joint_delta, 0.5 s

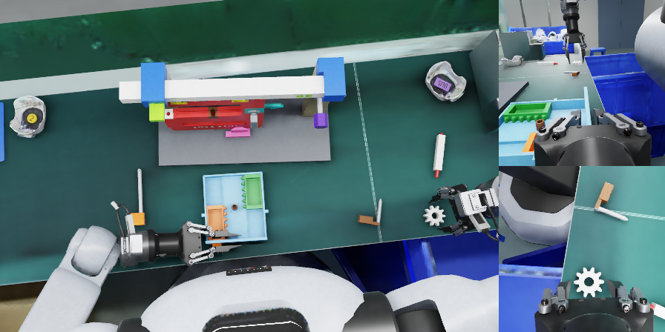R joints -95 -27 -3 111 18 12 -22, 180 -417 15, -4 25 -97, 99 17 0, 57. L joints 86 -48 -11 -102 -13 -20 59, 172 18 33, -4 -96 -26, -100 4 0, 20. Camera 120 -3 1273, 17 -2 -99, -11 -99 0

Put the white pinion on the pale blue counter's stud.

R498501503500496499500446 L499497503500503502498499
